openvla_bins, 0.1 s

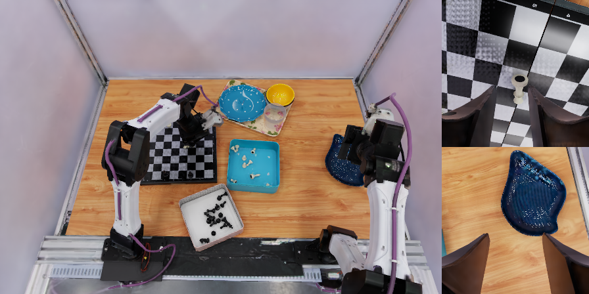R 398 11 842, 21 -30 93, 97 21 -15, 60. L -108 -27 1070, 30 38 88, 28 84 -46, 35. Camera 958, -2 -51 -86

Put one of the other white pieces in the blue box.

128 128 128 128 128 128 177 128 127 127 128 128 128 103
